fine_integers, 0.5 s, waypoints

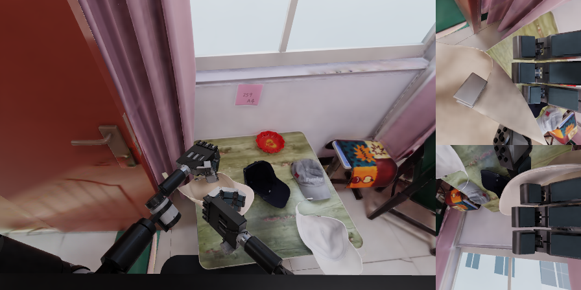R 369 -74 362, 59 -71 -39, -80 -45 -39, 0, tips -114 -75 122, -87 -82 106, -57 -91 105, -34 -107 99. L 526 19 320, -24 -17 -96, 96 11 -26, 0, tips -112 75 123, -91 89 114, -56 91 104, -34 107 98. Base. Camera 43 -2 1076, 66 1 -75, 1 -100 0
36894,-7382,36173,19309,-14870,15718,0,-11436,-7473,12194,-8724,-8219,10648,-5698,-9071,10541,-3391,-10694,9853,52627,1859,31969,-20014,-22902,4457,0,-11227,7483,12276,-9085,8861,11359,-5606,9054,10392,-3369,10750,9754,0,0,0

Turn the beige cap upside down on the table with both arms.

36781,-7352,35749,19377,-15199,15669,0,-11376,-7458,12218,-8749,-8249,10652,-5747,-9131,10526,-3400,-10710,9866,52656,1935,32116,-20008,-22905,4139,0,-11199,7402,12361,-9085,8862,11360,-5672,9137,10387,-3401,10802,9796,0,0,3
